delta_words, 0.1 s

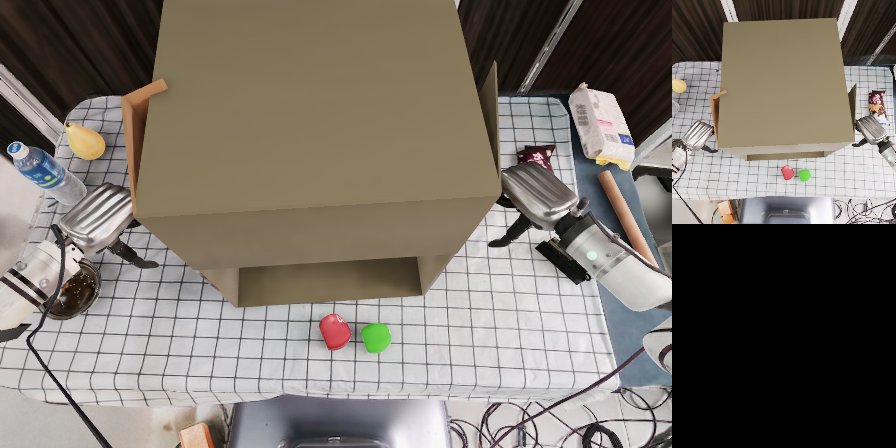R 222 621 290, -64 77 0, -40 -33 85, 105, tips -18 63 141, -24 158 141, -27 81 82, -41 81 70, -57 80 61. L -287 624 261, 50 86 12, 33 -32 89, 102, tips -17 61 142, -10 153 146, 9 80 89, 27 80 84, 43 78 76. Camera 882, -1 92 40, 100 2 0

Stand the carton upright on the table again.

R left 10 down 4 near 3 tipnear 1 ccw 1 open 1i500500500 L right 4 down 8 near 5 tipnear 1 tipleft 1 open 1t500500500i500501500
